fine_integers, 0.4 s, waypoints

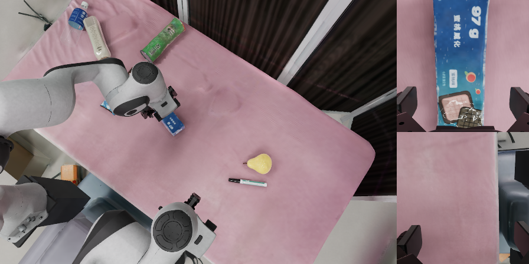R 329 -242 316, 0 2 -100, -100 0 0, 85. L 576 64 87, 0 -1 -100, -97 24 0, 85. Camera 401 -252 1200, 16 13 -98, 61 -79 0
32945,-24238,31589,-22072,22135,202,8499,57643,6377,8695,19327,-24672,176,8493

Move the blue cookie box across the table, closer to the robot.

32945,-24238,31588,-22072,22135,202,8500,57972,6337,8036,19437,-24708,74,8493
